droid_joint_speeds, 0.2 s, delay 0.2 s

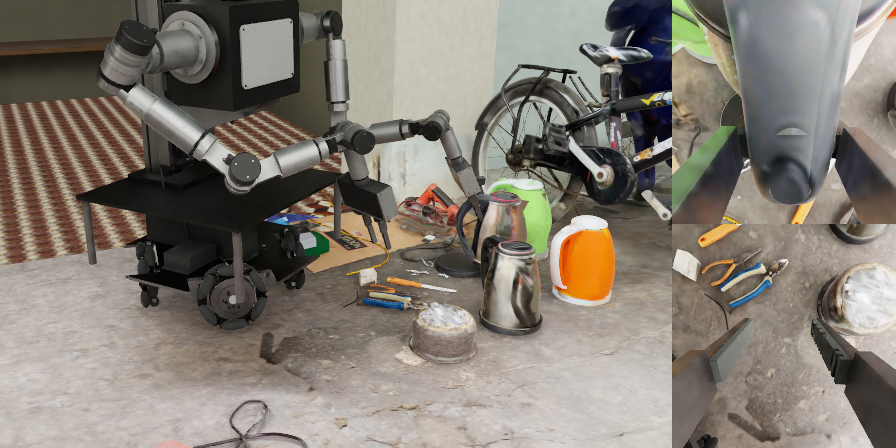R joints 142 -106 -140 -59 35 85 -13, 441 72 235, 15 31 -94, 91 -41 1, 46. L joints -97 -95 88 -97 18 83 -29, 546 504 192, 34 23 -91, 55 -84 -1, 33. Torso joints 78. Base. Camera 1190 -1512 919, -45 82 -34, 88 48 0

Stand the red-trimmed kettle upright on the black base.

[0.00, 0.00, 0.00, 0.00, 0.00, 0.00, 0.00, 0.50, 0.48, 0.09, 0.31, -0.59, 0.12, 0.29, -0.54, 1.00, 0.000, 0.000, 0.000, 0.01]
